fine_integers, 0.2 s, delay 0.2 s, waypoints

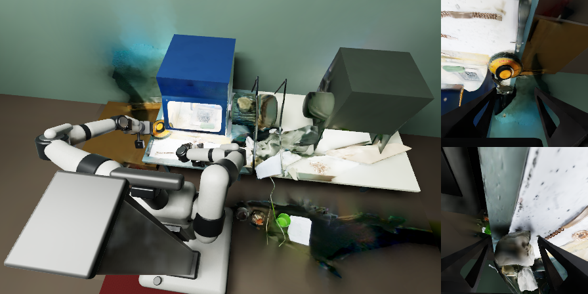R 383 -26 22, 7 -33 -94, 98 20 0, 84. L 462 301 153, 48 7 -87, -14 99 0, 69. Camera -180 -204 1112, 52 7 -85, 13 -99 0
38262,-2558,2237,18096,22084,-3185,8417,46164,30148,15330,-1798,26306,485,6926

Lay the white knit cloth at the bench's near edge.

38193,-2456,2601,18125,22102,-3317,8618,46218,30177,15352,-1869,26186,546,6982
